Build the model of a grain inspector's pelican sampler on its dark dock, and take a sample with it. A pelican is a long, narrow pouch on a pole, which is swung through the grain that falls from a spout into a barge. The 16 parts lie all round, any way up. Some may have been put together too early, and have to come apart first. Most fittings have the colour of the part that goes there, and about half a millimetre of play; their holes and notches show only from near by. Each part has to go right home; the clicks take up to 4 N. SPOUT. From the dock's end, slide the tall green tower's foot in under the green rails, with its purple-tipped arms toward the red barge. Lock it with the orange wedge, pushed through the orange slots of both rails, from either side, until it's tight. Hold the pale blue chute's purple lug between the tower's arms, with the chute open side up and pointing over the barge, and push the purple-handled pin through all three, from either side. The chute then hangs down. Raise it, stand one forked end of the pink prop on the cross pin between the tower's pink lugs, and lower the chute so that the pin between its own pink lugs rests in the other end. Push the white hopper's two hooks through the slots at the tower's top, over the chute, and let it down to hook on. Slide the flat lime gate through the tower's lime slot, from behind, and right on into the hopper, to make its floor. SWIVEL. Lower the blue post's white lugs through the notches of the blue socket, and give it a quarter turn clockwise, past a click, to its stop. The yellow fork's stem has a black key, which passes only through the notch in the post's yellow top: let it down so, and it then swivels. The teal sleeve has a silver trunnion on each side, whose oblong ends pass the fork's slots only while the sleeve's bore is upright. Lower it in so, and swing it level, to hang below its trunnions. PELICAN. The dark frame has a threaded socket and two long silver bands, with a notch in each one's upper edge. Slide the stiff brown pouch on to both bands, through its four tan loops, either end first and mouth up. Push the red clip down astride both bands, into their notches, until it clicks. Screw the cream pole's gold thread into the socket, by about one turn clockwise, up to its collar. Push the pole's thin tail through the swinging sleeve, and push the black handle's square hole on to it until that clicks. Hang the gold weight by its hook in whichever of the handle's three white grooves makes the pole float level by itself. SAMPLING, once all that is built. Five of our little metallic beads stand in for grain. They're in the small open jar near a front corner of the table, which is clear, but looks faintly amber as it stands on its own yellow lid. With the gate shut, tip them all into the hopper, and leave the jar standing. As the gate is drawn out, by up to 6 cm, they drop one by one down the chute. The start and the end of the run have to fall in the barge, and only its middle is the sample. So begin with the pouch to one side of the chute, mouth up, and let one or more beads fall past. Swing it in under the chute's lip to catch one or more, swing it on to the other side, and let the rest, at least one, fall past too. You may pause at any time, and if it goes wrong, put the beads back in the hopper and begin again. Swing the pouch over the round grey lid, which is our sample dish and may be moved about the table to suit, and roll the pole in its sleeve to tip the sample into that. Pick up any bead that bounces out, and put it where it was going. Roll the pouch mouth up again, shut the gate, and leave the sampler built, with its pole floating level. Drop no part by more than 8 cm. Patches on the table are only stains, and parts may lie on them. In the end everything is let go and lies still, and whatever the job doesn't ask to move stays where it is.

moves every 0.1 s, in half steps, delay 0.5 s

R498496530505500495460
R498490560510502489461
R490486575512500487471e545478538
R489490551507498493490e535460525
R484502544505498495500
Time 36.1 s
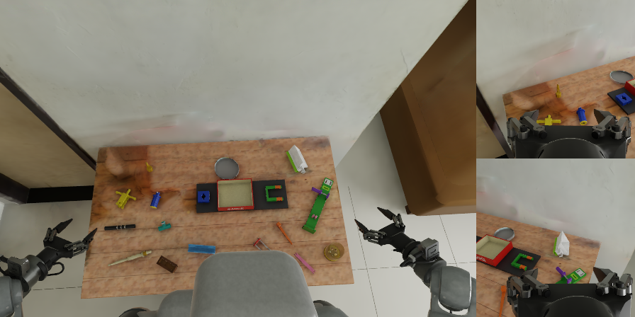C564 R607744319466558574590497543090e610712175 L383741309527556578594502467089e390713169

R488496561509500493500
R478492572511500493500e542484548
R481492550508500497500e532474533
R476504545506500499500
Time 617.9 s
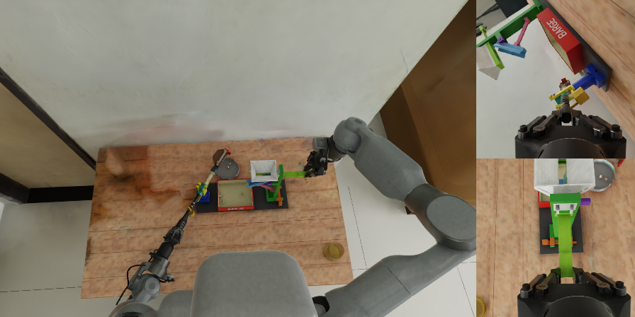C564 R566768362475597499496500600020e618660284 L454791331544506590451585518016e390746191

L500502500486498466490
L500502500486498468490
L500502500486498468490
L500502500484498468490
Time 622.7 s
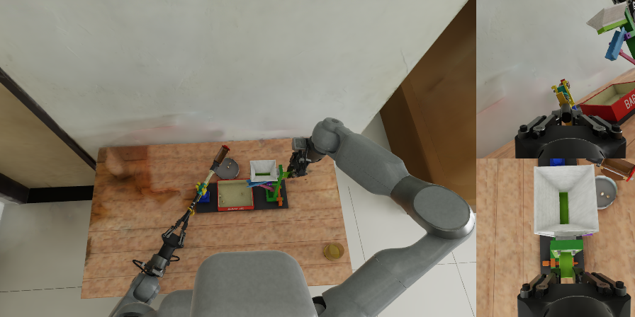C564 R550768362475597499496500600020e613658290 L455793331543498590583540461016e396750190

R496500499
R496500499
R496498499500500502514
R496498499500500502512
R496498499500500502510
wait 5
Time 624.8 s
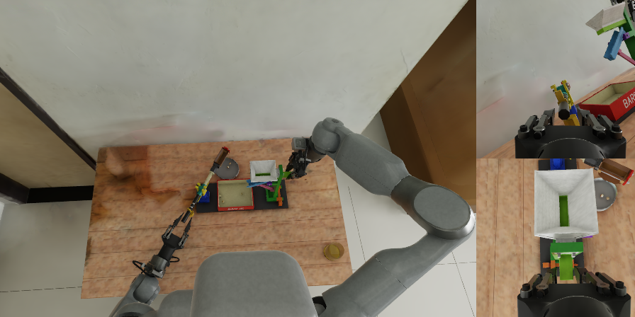C564 R549768361474597499496500600030e613658290 L454793331544498590583540461038e396750190

R506478501
R512456502
R517424508
R521404509
R521386511
R519378511
R491398495509510511500
R461418478511520522500
R443462460508522527500e548514432
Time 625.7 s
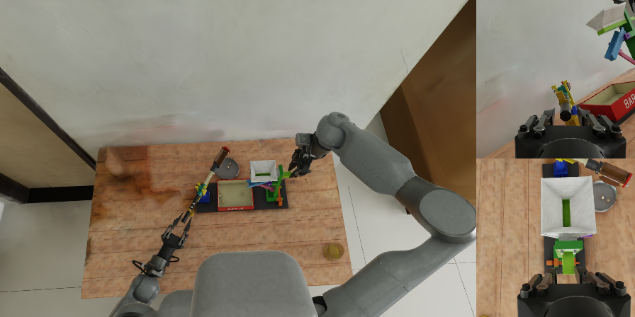C564 R551759360474597497495502600030e614655287 L454793331544498590583540461038e396750190

R439492459510520528500e547526438
R458508466506514517500
R456512464506514519500
R446514466507518523500
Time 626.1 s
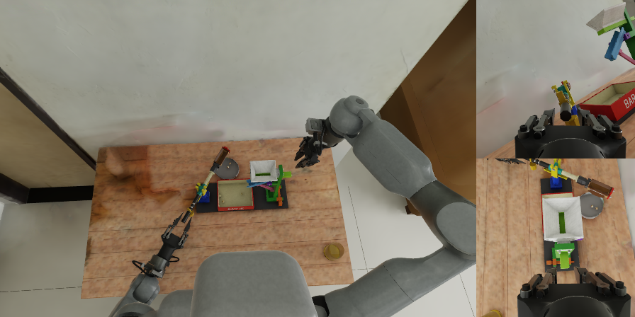C564 R552739360470595501501499600030e616651279 L454793331544498590583540461038e396750190

R451514463505514521500e528530459
R450512465507516521507e524526459
R448516465507520521507
R453516461504514519505
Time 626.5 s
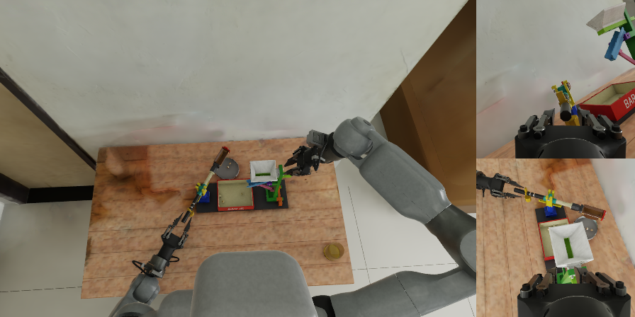C564 R542737353457590510513496599030e624654269 L454793331544498590583540461038e396750190

R451514461505514521505
R445516462507518523500e521550466
R449516459503514521500e514530474
R451518463506514519500
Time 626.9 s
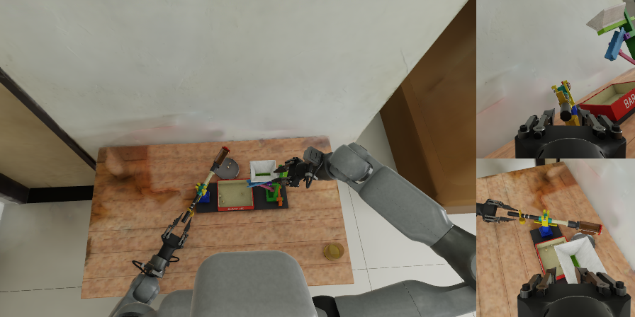C564 R531740348446581522529493596033e631663261 L454793331544498590583540461038e396750190

R444518466507518521500
R447522457501514520500
R448532465502512518500
R445538476504514519500
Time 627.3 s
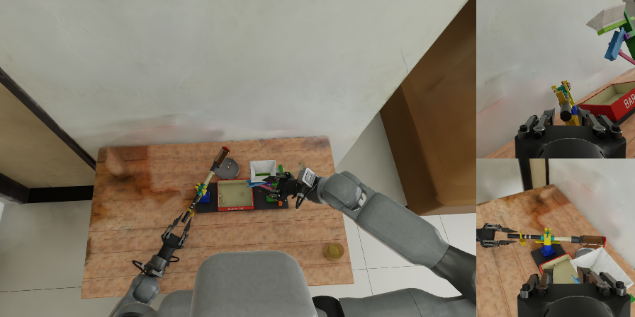C564 R521743341438571532541494591039e636674255 L454793331544498590583540461038e396750190

R442556464500512514500
R445566474497508508500
R447574487495502503500
R448576497498500502500
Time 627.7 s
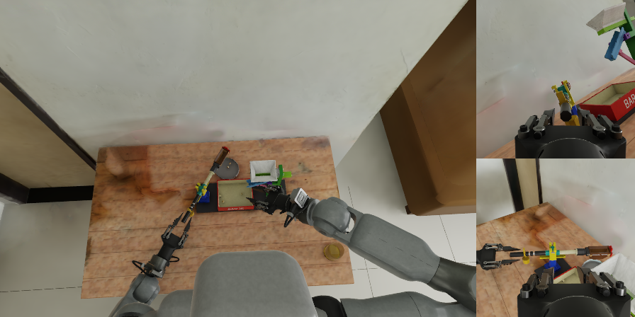C564 R511746337433559544552496585040e637679254 L454793331544498590583540461038e396750190

R466554495
R468554500
R465552519
R460566525
